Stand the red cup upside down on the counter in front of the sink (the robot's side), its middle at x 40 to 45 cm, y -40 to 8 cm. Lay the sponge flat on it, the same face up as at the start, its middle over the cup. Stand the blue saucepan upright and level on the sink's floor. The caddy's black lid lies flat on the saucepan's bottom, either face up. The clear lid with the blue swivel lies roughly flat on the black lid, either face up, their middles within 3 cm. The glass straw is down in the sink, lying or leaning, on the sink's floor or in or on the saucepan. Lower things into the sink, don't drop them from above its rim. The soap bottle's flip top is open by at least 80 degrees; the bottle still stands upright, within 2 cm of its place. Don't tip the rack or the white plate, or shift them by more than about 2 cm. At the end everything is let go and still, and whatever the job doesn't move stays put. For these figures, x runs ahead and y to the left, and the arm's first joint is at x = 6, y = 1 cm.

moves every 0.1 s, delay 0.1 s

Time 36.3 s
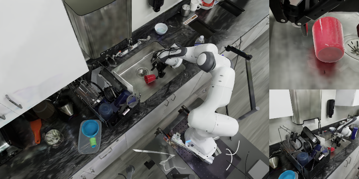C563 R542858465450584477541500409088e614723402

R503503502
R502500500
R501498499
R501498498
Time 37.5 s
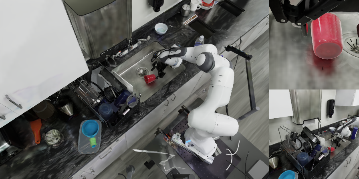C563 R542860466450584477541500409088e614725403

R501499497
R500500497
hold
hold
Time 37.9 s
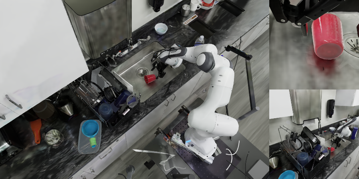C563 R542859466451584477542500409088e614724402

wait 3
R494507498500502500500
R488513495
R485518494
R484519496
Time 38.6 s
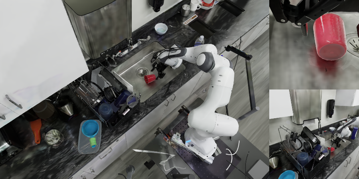C563 R541860463451584476542499409088e613724403

R485520499501503501500
R487520501501503501500
R489519502501503501500
R490518503
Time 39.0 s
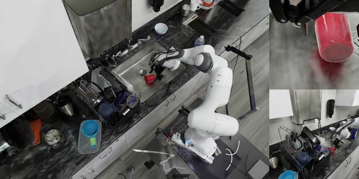C563 R538864461451584476541499409088e611726403

R490517504
R490516505
R490516505
R491514506
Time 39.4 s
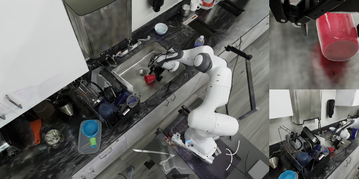C563 R537866460451584476541498409088e611727404

R492513507
R494511508
R494510509
R495509509
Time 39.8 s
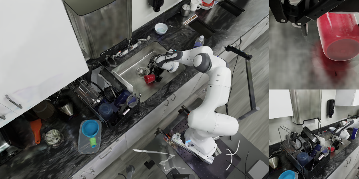C563 R536867459451584476541498409088e610729404

R494509509
R495508508
R496507505
R497504503
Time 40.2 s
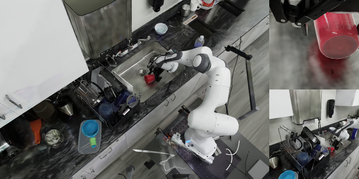C563 R535869461450584478539499408088e610730404

R499501502
hold
R500497500
R500497499
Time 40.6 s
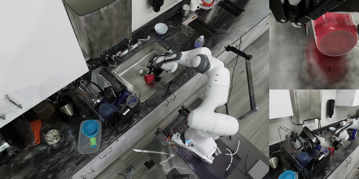C563 R535870462450584479539500408088e610732405

R500497498
R501498498
R501498498
R502498498
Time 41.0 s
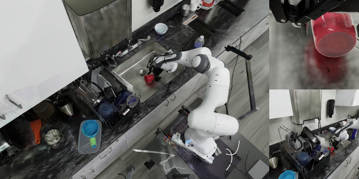C563 R534870462450584479539500408088e610732405

R502498498
R501498498
R501498498
R501498498
R501498498
R502498498
R502498498
R501498498
R501498498
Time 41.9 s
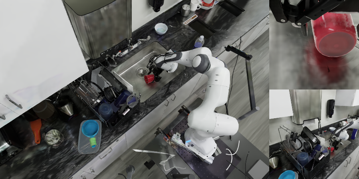C563 R535870462450584479539500408088e610732405

R500499498
hold
R500500500500500500460
R500500500500500500460
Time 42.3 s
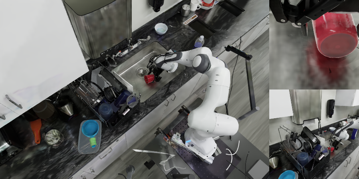C563 R535869462450584478539500408085e610731404

R500500500500500500460
R500500500500500500460
R500500500500500500460
R500500500500500500460
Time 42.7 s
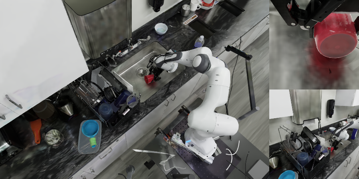C563 R535869462450584478539500408067e610731404

R500500501500500500460
hold
R500484501
R501467500
R507451499500503492490
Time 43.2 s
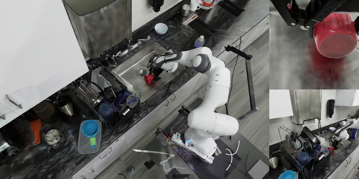C563 R535868462450584479539500408067e610729404

R514440496499505485490
R521442492499507478490
R525449489499507473490
R527456489499508470490
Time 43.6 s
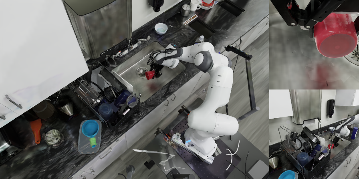C563 R538852462461590481532494406067e606714399

R527461490500509470490
R526462492500509471490
R526463493500509471490
R525463494500509472490
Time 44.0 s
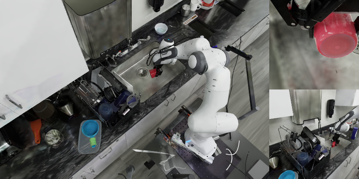C563 R546841460487598482521485403067e594700391

R524464496501510472490
R523465496501510473490
R523466496501509473490
R523468497500509473490
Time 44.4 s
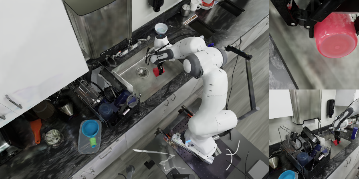C563 R554830457513597481507480402067e586693385

R524470498500509473490
R525474497501509473490
R527477496501509473490
R530482494501509473490
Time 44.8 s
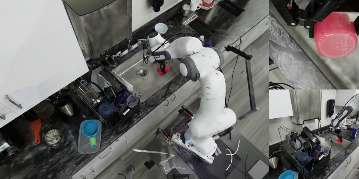C563 R564821454538590478491480402067e581691381

R532486492501509473490
R535492490501508474490
R536498489500508475490
R526503493500505481490
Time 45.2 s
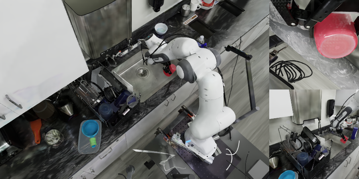C563 R577816449558577474477485404067e577692380

R526505493500505481490
R529505491500506480490
R523504493500504483490
R525505492500505481490
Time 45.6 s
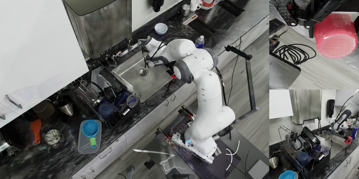C563 R588816444569565469468489406067e575694381

R527505491500505480490
R522504493501504482490
R518513495501503485490
R514518498501502487490
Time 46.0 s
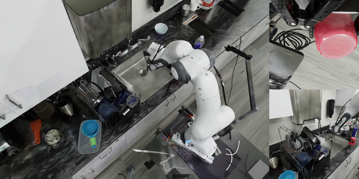C563 R597816440577553465461495408067e572698383

R511521499500502489490
R507519501500501491490
R501518505500500494490
R496517508500499496490
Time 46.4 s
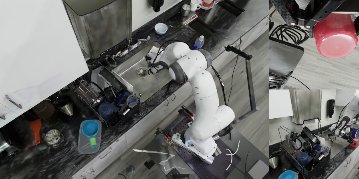C563 R602821437580546462458498409067e571702385

R493516509501499497490
R492515510501498498490
R492516509
R493516509
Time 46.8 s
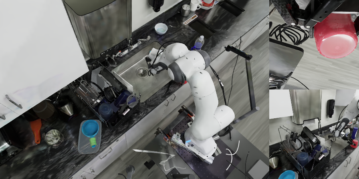C563 R602823437581545462458498409067e570704386

R493517510
R493516510
R492514511
R492512510
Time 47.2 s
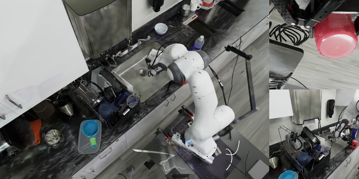C563 R602825437581544462458498409067e569706387

R492511510
R492510510
R492510510
R493509509
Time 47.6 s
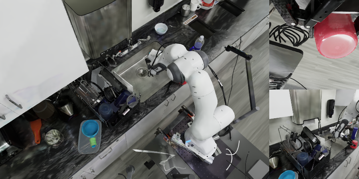C563 R601826438581545462459499409067e569707387

R496507506
R499504503
R501502501
hold
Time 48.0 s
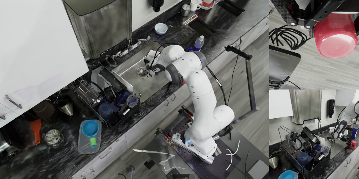C563 R600828440582544464460500408067e568709388

hold
hold
hold
R499499498
R499499498
R499499498
R499499498
R499499498
R499499498
R499499498
R499499498
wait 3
R500499499499501500521
